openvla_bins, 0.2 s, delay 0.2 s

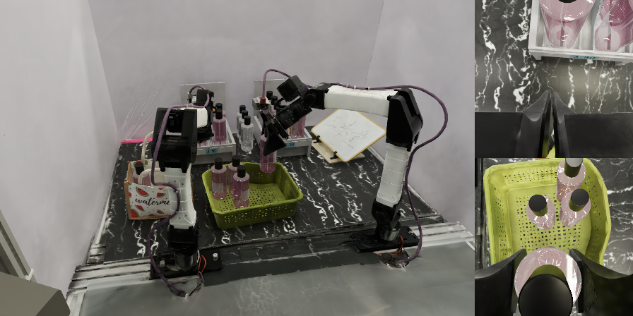R 84 -38 1081, -80 56 22, -14 -52 84, 50. L -142 -72 1227, -22 8 97, 96 -14 23, 0. Camera 776, 0 -84 -54

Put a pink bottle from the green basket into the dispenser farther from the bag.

144 119 134 127 141 136 27 128 128 128 128 128 128 0
